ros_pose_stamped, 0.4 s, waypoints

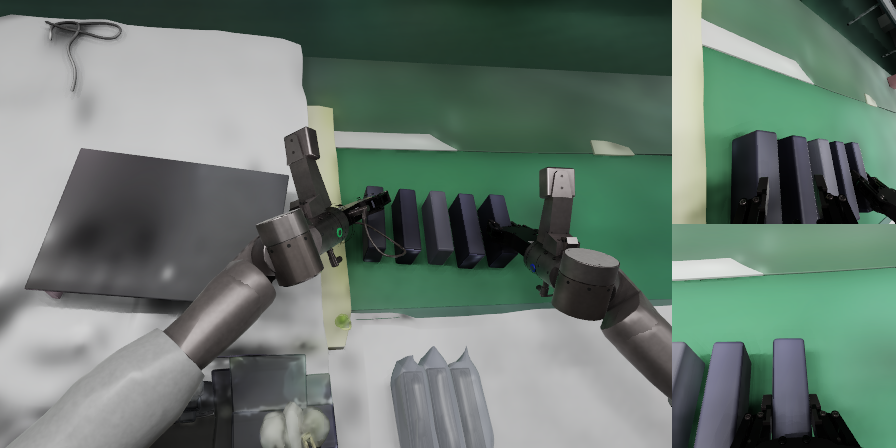R 536 -244 15, 74 -6 -67, -9 -100 0, 34. L 556 22 71, 61 -61 -50, -12 -70 71, 42. Camera 149 197 682, 50 -15 -85, -8 -99 13
right_pose: {position: {x: 0.5363, y: -0.2440, z: 0.0145}, orientation: {x: 0.912, y: -0.040, z: 0.407, w: 0.016}}
right_gripper: {position: 0.0336}
left_pose: {position: {x: 0.5559, y: 0.0218, z: 0.0711}, orientation: {x: 0.862, y: 0.071, z: 0.324, w: 0.382}}
left_gripper: {position: 0.0424}

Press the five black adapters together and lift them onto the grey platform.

right_pose: {position: {x: 0.5366, y: -0.2442, z: 0.0150}, orientation: {x: 0.912, y: -0.040, z: 0.408, w: 0.015}}
right_gripper: {position: 0.0486}
left_pose: {position: {x: 0.5557, y: 0.0218, z: 0.0712}, orientation: {x: 0.862, y: 0.071, z: 0.323, w: 0.383}}
left_gripper: {position: 0.0701}
